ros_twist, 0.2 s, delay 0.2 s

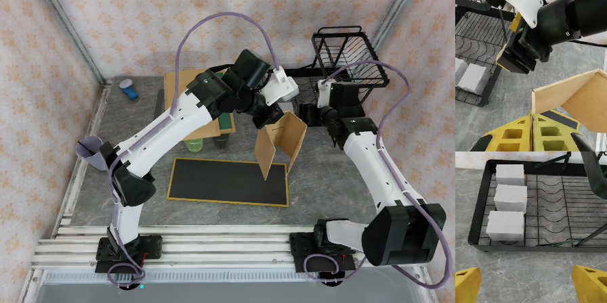R 375 -290 226, 77 4 -63, 6 -100 2, 76. L 284 -148 324, 21 -73 -65, -95 -31 4, 2. Camera -131 -2 854, 49 -1 -87, -2 -100 0

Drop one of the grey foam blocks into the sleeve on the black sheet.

right_twist: {linear: {x: 0.077, y: 0.025, z: -0.124}, angular: {x: -0.03, y: 0.23, z: 0.06}}
right_gripper: {position: 0.095}
left_twist: {linear: {x: -0.004, y: -0.004, z: -0.083}, angular: {x: -0.03, y: -0.03, z: -0.14}}
left_gripper: {position: 0.000}
